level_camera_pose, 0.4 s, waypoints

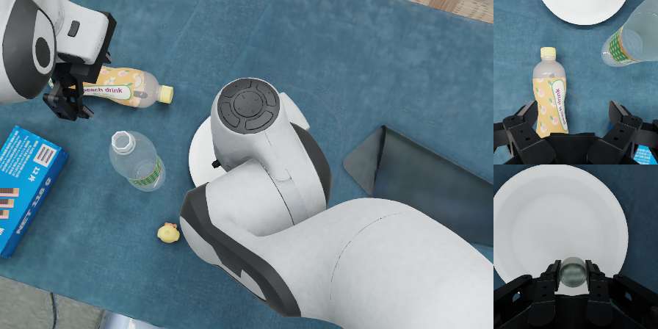R -4 937 205, -2 100 -1, 57 0 -82, 29. L -233 853 321, 18 98 -8, -25 -3 -97, 85. Camera 992, 0 97 23, 100 0 0
R499734301498600499557500418029 L442713330518598492475497403085

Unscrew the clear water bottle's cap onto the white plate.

R497741304500600500556500417000 L444714336496600499478499403085
